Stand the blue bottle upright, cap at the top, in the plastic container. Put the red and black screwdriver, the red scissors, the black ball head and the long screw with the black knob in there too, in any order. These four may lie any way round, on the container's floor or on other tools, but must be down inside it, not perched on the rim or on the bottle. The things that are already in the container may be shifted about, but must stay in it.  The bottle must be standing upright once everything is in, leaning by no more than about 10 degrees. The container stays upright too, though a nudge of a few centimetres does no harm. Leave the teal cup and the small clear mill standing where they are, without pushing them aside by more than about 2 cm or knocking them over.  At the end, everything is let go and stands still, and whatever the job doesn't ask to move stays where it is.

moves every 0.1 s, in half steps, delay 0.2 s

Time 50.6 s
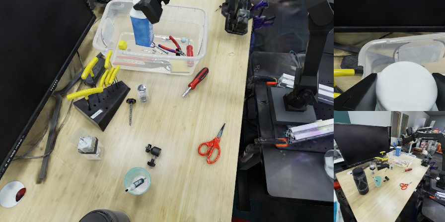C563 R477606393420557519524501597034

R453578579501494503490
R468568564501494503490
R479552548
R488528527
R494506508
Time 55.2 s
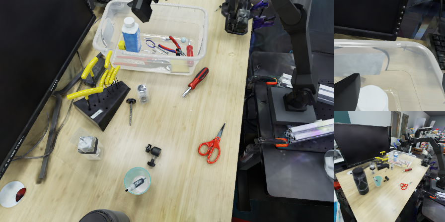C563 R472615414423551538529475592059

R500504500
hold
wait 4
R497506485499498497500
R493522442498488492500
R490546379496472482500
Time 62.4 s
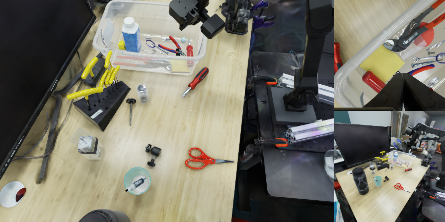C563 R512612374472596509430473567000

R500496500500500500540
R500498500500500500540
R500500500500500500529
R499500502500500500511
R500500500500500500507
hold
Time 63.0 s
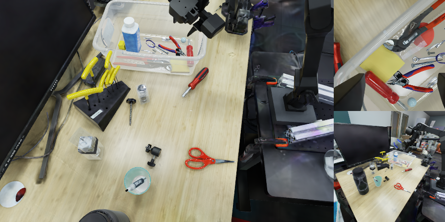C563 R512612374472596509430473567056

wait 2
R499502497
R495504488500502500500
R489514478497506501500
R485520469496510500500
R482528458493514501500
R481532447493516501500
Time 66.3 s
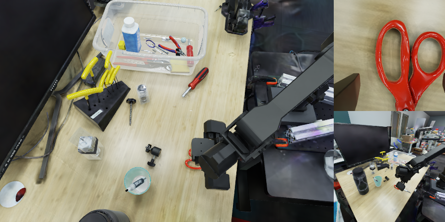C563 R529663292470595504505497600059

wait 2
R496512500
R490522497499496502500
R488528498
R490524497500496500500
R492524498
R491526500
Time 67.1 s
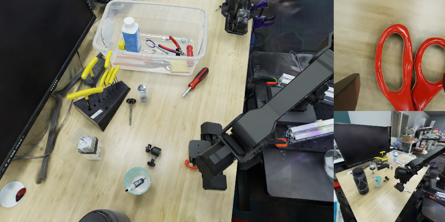C563 R527667291469595504504497600059

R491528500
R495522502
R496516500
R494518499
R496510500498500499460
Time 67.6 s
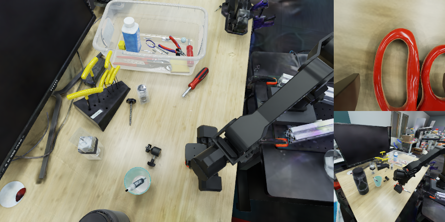C563 R526673291470595503503497600059

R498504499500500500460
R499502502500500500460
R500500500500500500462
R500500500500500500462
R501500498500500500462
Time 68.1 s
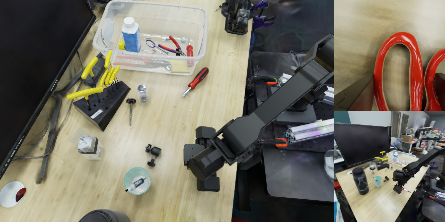C563 R525675291470595503503498600039

R501484507
R501468514
R497448535
R492434548
R487424570
R485420583
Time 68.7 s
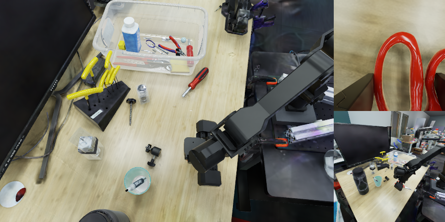C563 R524666297470595503504498600039

R481420590496508507490
R480422592495518513490
R480422592494524515490
R479426593494526515490
R480426596494526515490
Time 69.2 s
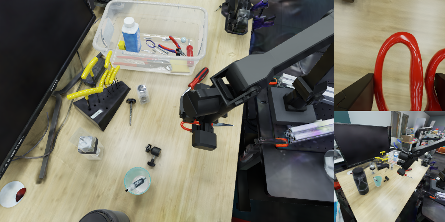C563 R520648316465594503511501599039

R479426598494524515490
R477426597494524515490
R477428597494524515490
R477428597494524515490
R477430597494524515490
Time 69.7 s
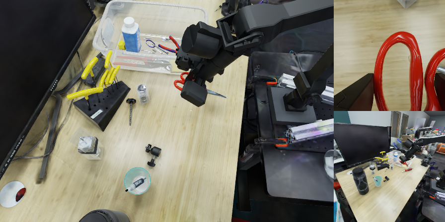C563 R513629343454589508534509594039

R477430597494524515490
R477432597494524515490
R477430597496524516490
R476428599496524516490
R476432599494524515490
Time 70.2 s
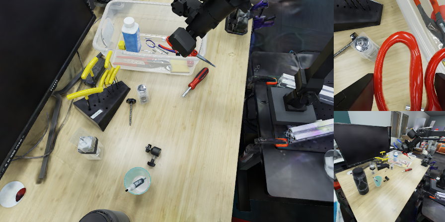C563 R507612367445582515552519584039

R477432597494524515490
R482444579494524515490
R486456560494524515490
R491478529495514509490
R497492510498506504490
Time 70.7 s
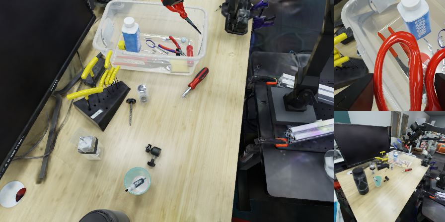C563 R501599388440577523564529571039

hold
hold
hold
hold
R495512504499500497490
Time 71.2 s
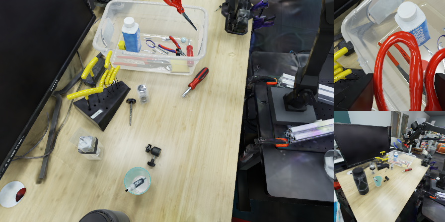C563 R500597390439576524566532568039

R482552525499504488490
R469602549498510478490
R464652567496514469490
R468684576495516463490
R483700575495516459490
R496702566494514460490
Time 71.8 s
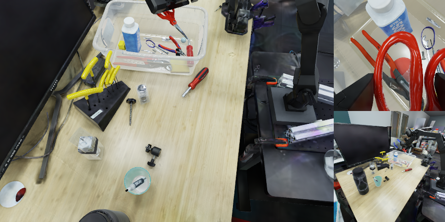C563 R495620400454585526575521563039

R511682556496512466490
R515646540496508473490
R515592524499506481490
R507534508499502493490
hold
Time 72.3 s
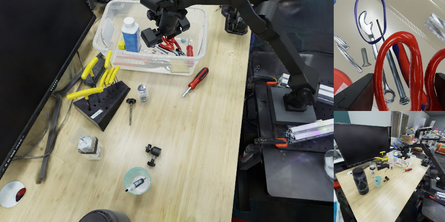C563 R497664413484595526584499554039

hold
hold
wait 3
R497514501
R499524502
R500524500
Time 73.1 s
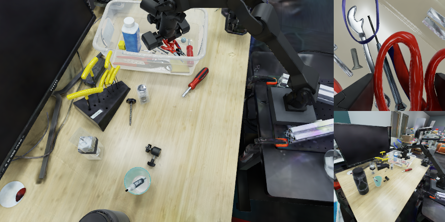C563 R498667413486596526584498554039

R500516500
R498506499502500501522
R501504498500500500522
R503504499501500498522
hold
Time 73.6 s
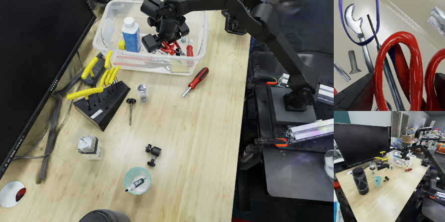C563 R497670413485595526584498554048

R501478498
R501456498
R502426492506486501500
R505408487513470500500
R510396473516462500486
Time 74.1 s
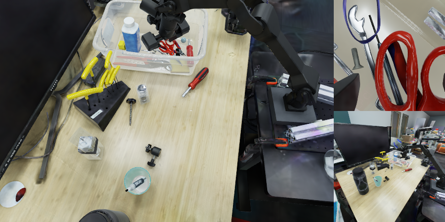C563 R498663413485595527583497556060

R513388464518462501486
R517390452518462501495
R520394445516462500507
R523400435517462498500
R524406431517462498500
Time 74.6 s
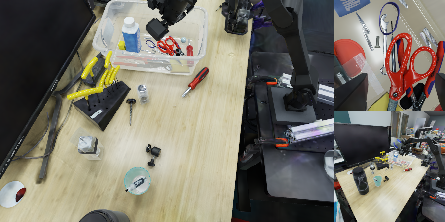C563 R500636403473591532559489580046

R525410425518462501500
R527414424518462501500
R530416419516462500500
R531418417516462500500
R531422412516462500500
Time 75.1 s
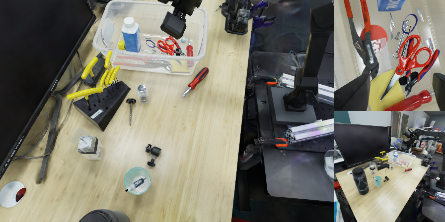C563 R506613385462586533530477593045

R532422411518462501500
R532424411518462501500
R533426409518462501500
R525446427518462501500
R519462447518462501500
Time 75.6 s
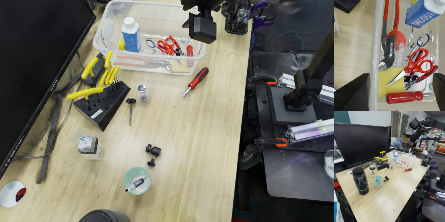C563 R513595365452582530501466594045

R511484476510478499500
R502494492503492499500
hold
hold
hold
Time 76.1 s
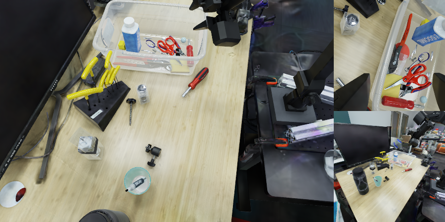C563 R516588356446580526482458589045

hold
R495516502503498495500
R479564500511488476500
R465628502518474453500
R463684501523462433500
R478716499520454420500
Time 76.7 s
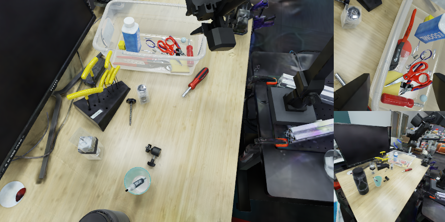C563 R514596356452584527473457586045

R502726501516448415500
R525716500511446417500
R542688502506450426500
R545642501502460442500
R534586500499476463500
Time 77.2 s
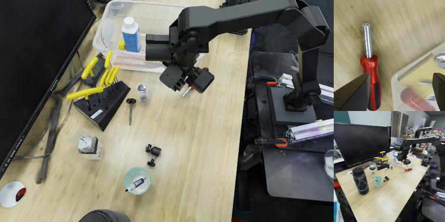C563 R515648356503596529420485557045

R516534500500490484500
R504506500
hold
hold
hold
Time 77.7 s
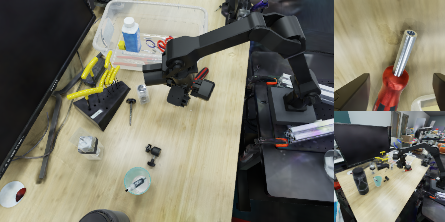C563 R520663356520593530411504545045

R499510506
R501520512
R502528513
R502526508
R502524508
R504526509
R505526507
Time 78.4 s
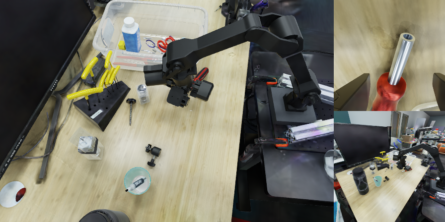C563 R520668358519593530411504545045

R505522507499500502486
R505518507499500502486
R509512500500500500490
R513504493
R516504491500500500493
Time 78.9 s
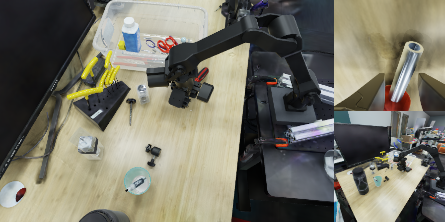C563 R522673360519593530411503545027

R516504491
R509502496500500500476
R503502499500500500476
R502502501500500500490
R500502500500500500493
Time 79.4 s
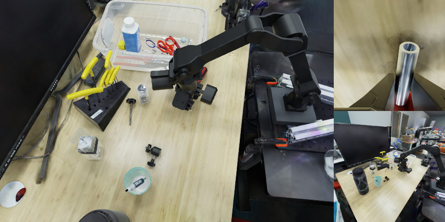C563 R524673358518593531410503544009

R499488488499500497493
R497476476498500499493
R493454458
R490438447
R486416438
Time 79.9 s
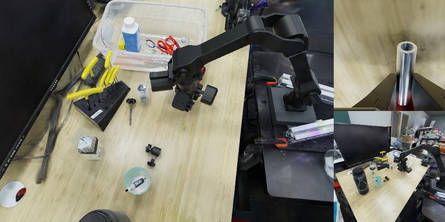C563 R524670354518594530410503544008

R487406436
R484398441494506515493
R480394448491510529493
R477390467487512536493
R476386481486512538493
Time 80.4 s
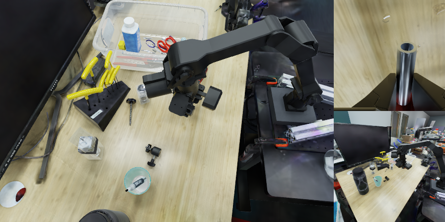C563 R520649341514595529411499546008

R478386504485514537493
R476386519486512538493
R476392544486512538493
R476398557486514538493
R476410574487514536493
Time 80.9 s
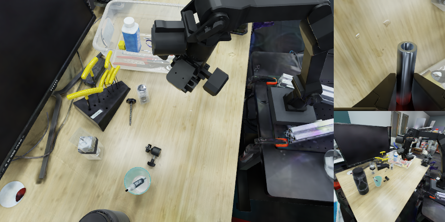C563 R513619341482597517423476559008

R479416582487512536493
R485438567486510538493
R489458551486512538493
R495482522490508522493
R499494506496502507493
